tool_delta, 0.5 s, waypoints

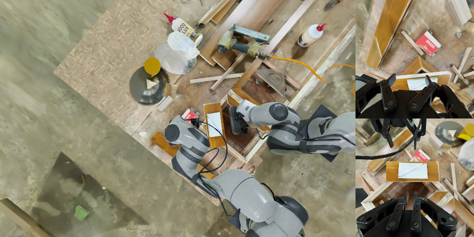R 277 1300 77, -28 96 -4, -12 1 99, 22. L 106 1327 21, 37 93 2, 2 -3 100, 88. Camera 1494, 0 100 7, 100 0 0

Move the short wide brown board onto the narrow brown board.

R517500512500500501501 L488541505498491485501
